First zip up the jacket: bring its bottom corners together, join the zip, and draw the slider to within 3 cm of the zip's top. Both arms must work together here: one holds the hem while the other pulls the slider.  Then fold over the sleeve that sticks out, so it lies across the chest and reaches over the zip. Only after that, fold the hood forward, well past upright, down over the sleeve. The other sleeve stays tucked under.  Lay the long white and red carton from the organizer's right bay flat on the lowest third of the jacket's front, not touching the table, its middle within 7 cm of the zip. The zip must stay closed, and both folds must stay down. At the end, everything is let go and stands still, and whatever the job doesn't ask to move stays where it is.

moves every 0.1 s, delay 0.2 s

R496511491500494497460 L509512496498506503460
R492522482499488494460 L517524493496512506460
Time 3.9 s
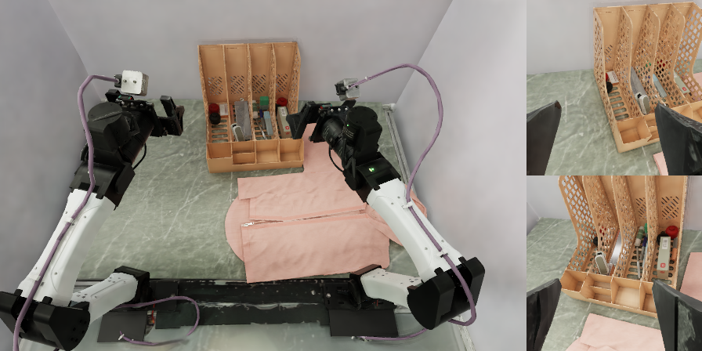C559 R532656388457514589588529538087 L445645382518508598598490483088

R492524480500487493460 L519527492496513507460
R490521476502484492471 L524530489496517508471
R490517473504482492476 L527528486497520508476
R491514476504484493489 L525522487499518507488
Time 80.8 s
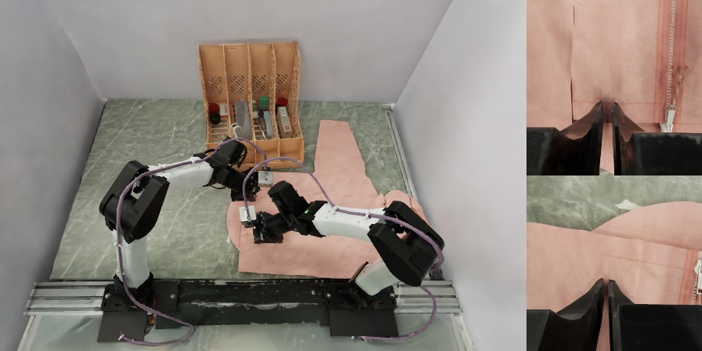C559 R502734331426567490487502599005 L502731367572569500500500400007

L496502501
L496503501
L497503501
L497503501
L497503501
L497502501
L497503501
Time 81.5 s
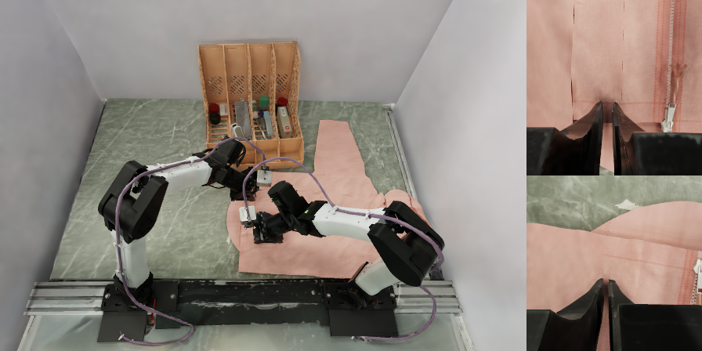C559 R502734331427567489487502599005 L502731367573569500500500400007

L497503501
L497503501
L497503501
L498503500
L498504500500497501494
L497504500
L495503500
L493502502
L492502502
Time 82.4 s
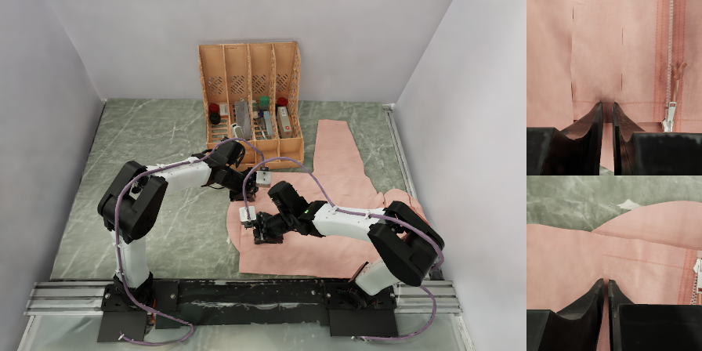C559 R502734330427567489487502599005 L502731367573568499500500400007

R500501502 L493502503
R501501502 L494502503
R501501502 L496502503
R501501502 L496502502
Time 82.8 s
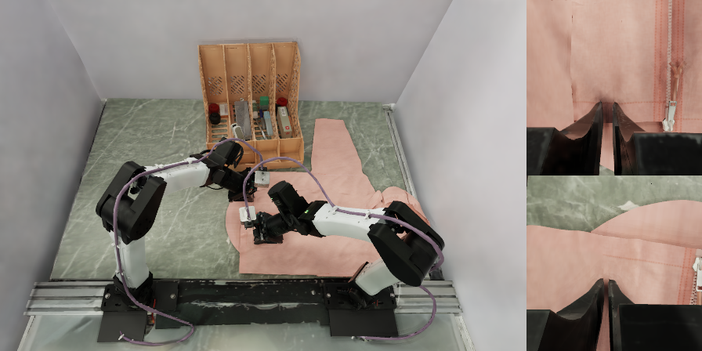C559 R502734330426566488487502599005 L501731366573568500500499400007

R501501502 L496502502
R501501502 L496502502
R501502502 L496502503
R501502502 L497502503
R501501502 L497502503
R501502502 L497501503
R501501502 L497501503
R501501502 L497501503
R501502502 L497501503
R501502502 L498501502
R501502502 L500501501
R501502502 L501501500
R501502502 L502501499
R501502502 L504500499
R501502502 L505500498
R501502501 L505500498
R501502502 L506500498
R501502501 L505500498
R501501501 L505500497
L505500497
L505500497
L504500498
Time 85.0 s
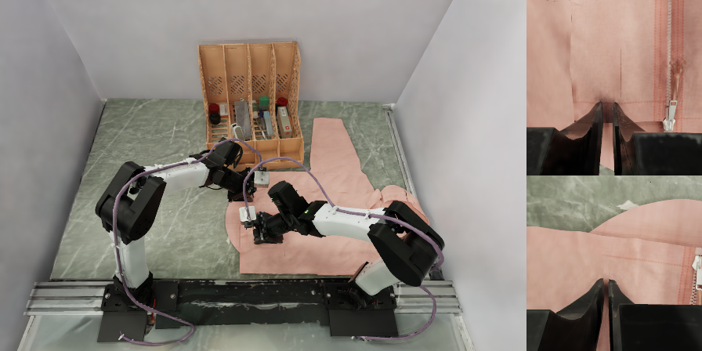C559 R502734330426567489487502599005 L500731367573568500501500400007

L503500499
L502500499
L502500499
L502499499
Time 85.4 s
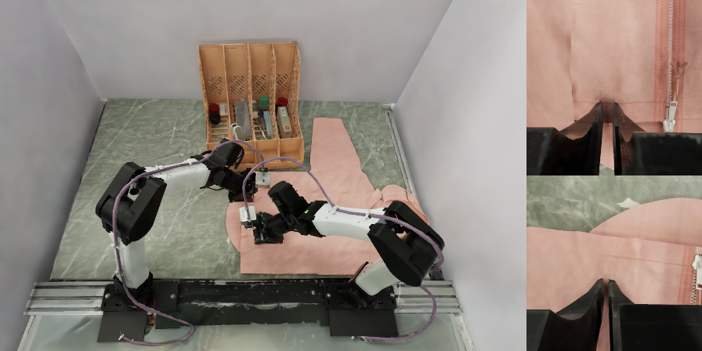C559 R502734330427567489487502599005 L501731366572570502502501400007

L502499499
L502499499
L501499499
L501499498
L502499499
L501499499
hold
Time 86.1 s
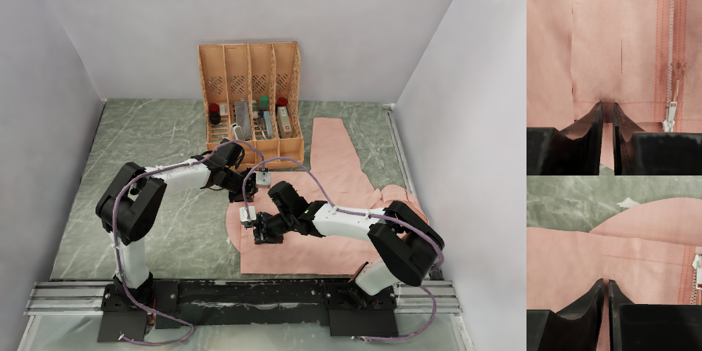C559 R502734330427567489487503599005 L501731366571570502503500400007

hold
hold
hold
hold
L502499499
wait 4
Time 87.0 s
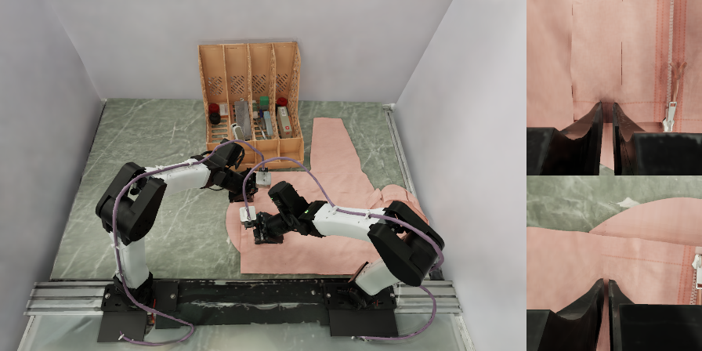C559 R502735330427567489488503599005 L501731366571570502503500400007

hold
L502500499
L503500499
L504501498
L505501498500500500494
L503501498
L501501498
L499501499
L498501499
L496502499
L495502499
L495502498
L496501498
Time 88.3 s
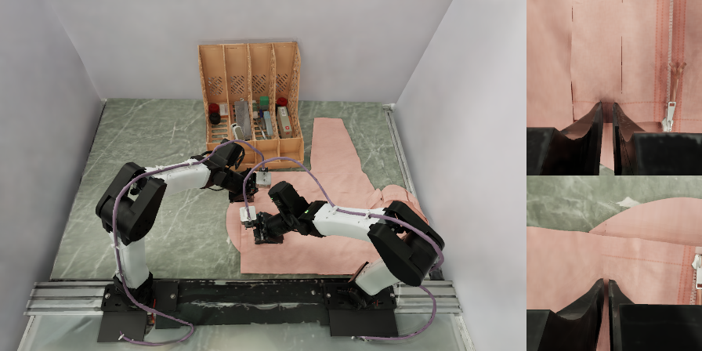C559 R502735330427567489488503599005 L501731366571570502503500400007

L496501498
L497501498
L497501498
L497501498
L497501498
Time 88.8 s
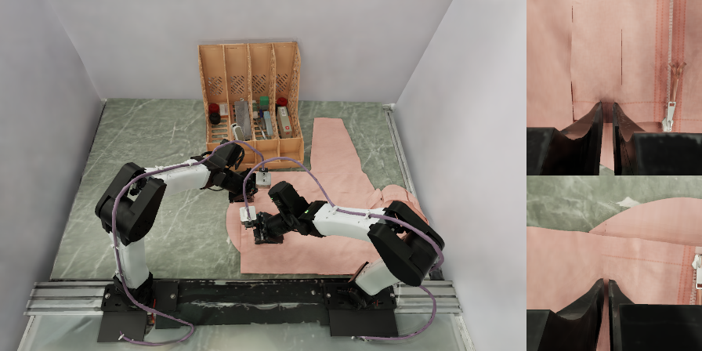C559 R502735330427567489488503599005 L501731366572570503503501400007

L497501499
L498501499
L497501499
L498501499
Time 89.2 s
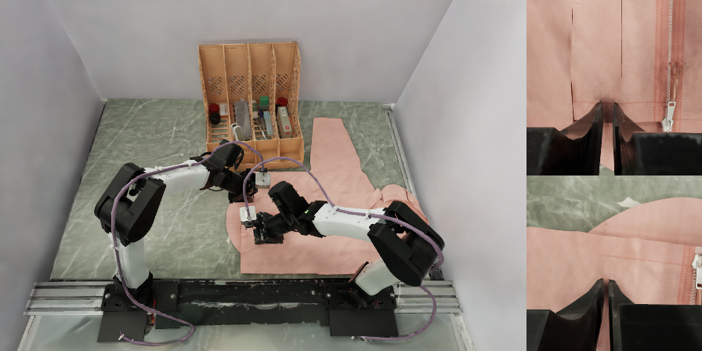C559 R502735330427567489488503599005 L501731366572569503503501400007

L499500499
L500499499
L501498499
L502497500
L499497500
L497497500
L494497500
L492497500
L493498500
L498498500
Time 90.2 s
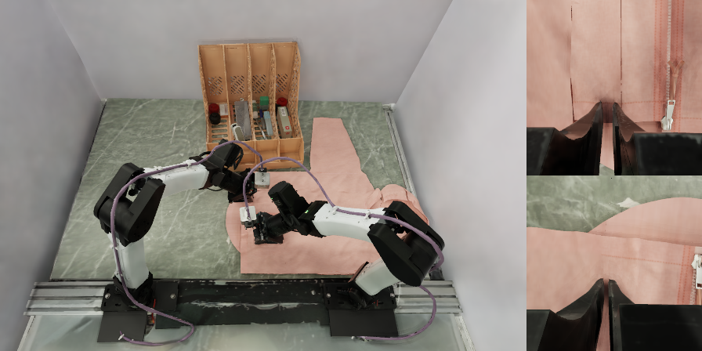C559 R502735330427567489487503599005 L500731366572569502503501400007

L502497501
L503496501
L503496501
L503496501
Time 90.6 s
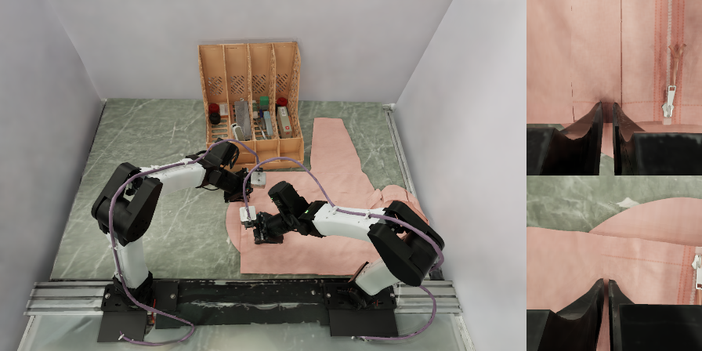C559 R502735331427567489488502599005 L497731366572570502502500400007

L503497501
L503497501
L503497501
L503498501
L503498501
L503498501
L503498501
L503498502
L502498502
